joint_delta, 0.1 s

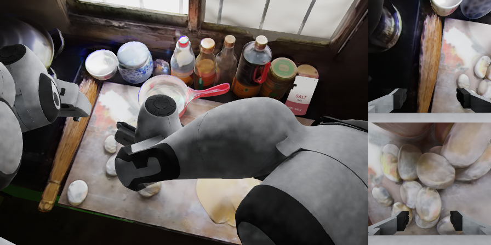R joints 34 35 17 -121 10 158 98, 355 196 60, -13 20 -97, -26 -95 -16, 64. L joints -8 8 32 -149 -10 155 67, 401 455 132, 0 0 -100, 17 -99 0, 78. Camera 85 23 889, 44 9 -89, 20 -98 0

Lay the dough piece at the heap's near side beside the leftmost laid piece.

R476518521516521487488506
